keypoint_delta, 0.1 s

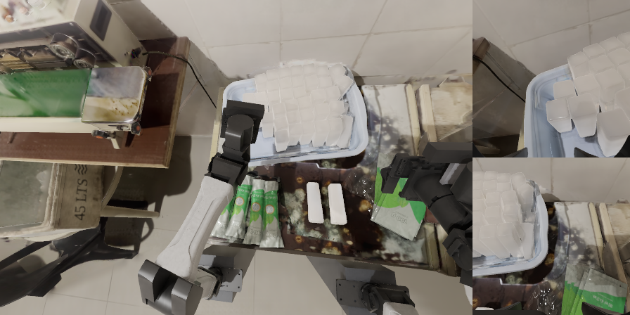R 303 547 84, 7 67 74, 100 -1 -8, 74. L -102 601 266, -5 49 87, 96 28 -11, 56. Camera 764, -17 95 25, 98 18 0

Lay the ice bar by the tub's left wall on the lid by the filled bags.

R500500500 L502499510514485507499507498
